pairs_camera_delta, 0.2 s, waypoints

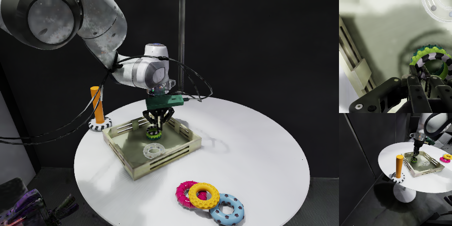R -43 62 923, 1 87 50, -97 13 -20, 11. Camera 548, -1 -87 -49

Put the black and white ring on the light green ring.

position x=-2 y=-2 z=-4 rotation rx=-0.2 ry=-0.8 rz=+0.1 grip=-11
